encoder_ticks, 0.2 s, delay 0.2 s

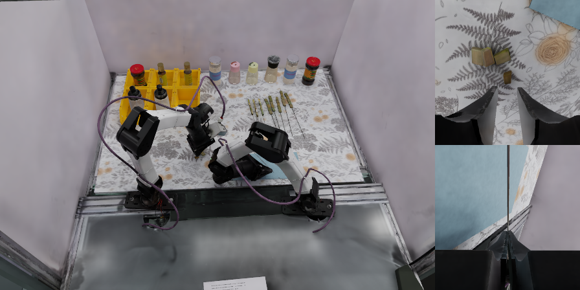R joints 75 125 70 -88 44 61, 138 -155 47, 53 -73 -43, 27 -34 90, 1. L joints -37 88 54 -42 7 26, 218 138 42, 12 -23 -97, -89 -45 0, 24. Camera -593 17 1155, 61 3 -79, 4 -100 0
2907,3465,2850,1045,2544,2737,1,1630,3052,2659,1570,2126,2348,24

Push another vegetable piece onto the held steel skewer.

2907,3465,2850,1045,2544,2737,0,1629,3074,2641,1618,2130,2357,23
